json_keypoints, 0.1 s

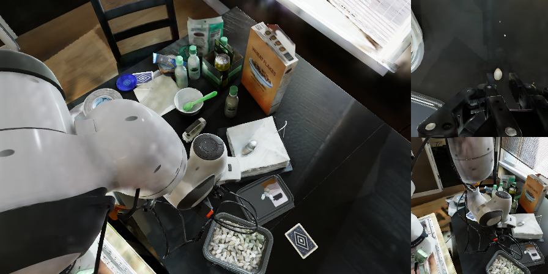R 405 -147 38, -1 0 -100, -1 100 0, 25. Camera 233 -298 901, 33 29 -90, 66 -75 -1
{"arm": {"points": [406.0, -146.6, 158.1, 405.5, -169.1, 38.1, 405.0, -124.0, 38.1]}}

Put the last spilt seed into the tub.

{"arm": {"points": [408.1, -145.9, 141.8, 408.4, -168.5, 21.8, 407.8, -123.0, 21.8]}}
